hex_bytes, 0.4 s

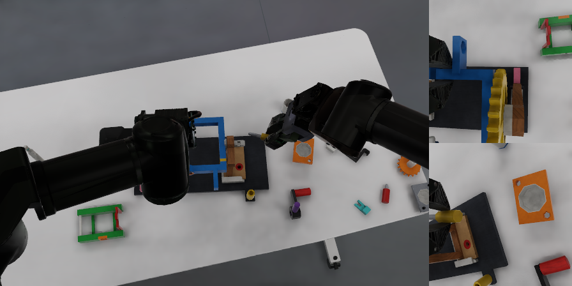R 128 987 405, -41 91 9, -28 -3 -96, 16. L -83 946 308, 1 100 0, -5 0 100, 14. Camera 1099, 0 93 37, 100 0 0

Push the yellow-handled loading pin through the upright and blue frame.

7E79F46F171376A5B4FFF800800800800800800FFF
